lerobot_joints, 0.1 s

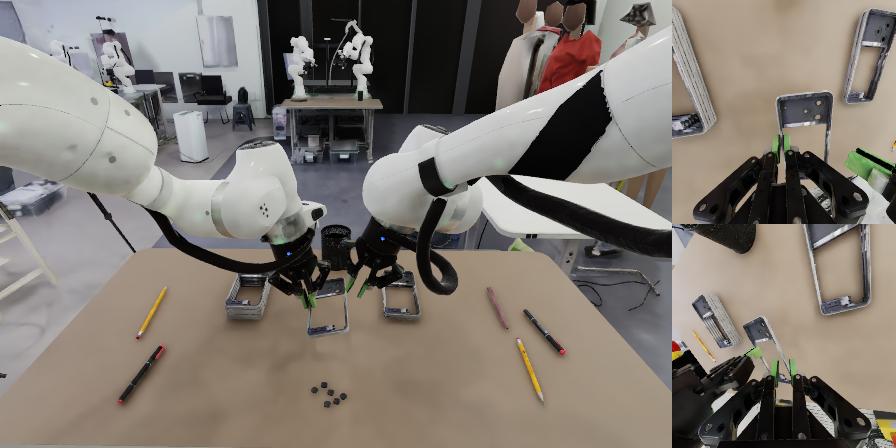R joints -1 10 33 -120 18 141 38, 514 -42 121, 5 36 -93, -31 -88 -36, 17. L joints -17 15 -14 -114 -8 137 -26, 530 57 74, 2 -22 -98, 4 -98 22, 5. Camera -104 -9 585, 89 1 -46, 1 -100 0
{"right_j1.pos": -1.3, "right_j2.pos": 10.0, "right_j3.pos": 33.4, "right_j4.pos": -119.6, "right_j5.pos": 17.8, "right_j6.pos": 141.3, "right_j7.pos": 38.4, "right_grip.pos": 21, "left_j1.pos": -16.9, "left_j2.pos": 15.4, "left_j3.pos": -14.1, "left_j4.pos": -114.1, "left_j5.pos": -8.3, "left_j6.pos": 136.8, "left_j7.pos": -26.3, "left_grip.pos": 6}

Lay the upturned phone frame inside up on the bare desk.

{"right_j1.pos": 5.3, "right_j2.pos": 7.3, "right_j3.pos": 32.7, "right_j4.pos": -123.5, "right_j5.pos": 6.6, "right_j6.pos": 139.6, "right_j7.pos": 55.0, "right_grip.pos": 19, "left_j1.pos": -22.5, "left_j2.pos": 19.4, "left_j3.pos": -11.0, "left_j4.pos": -109.1, "left_j5.pos": 4.0, "left_j6.pos": 130.9, "left_j7.pos": -37.6, "left_grip.pos": 0}
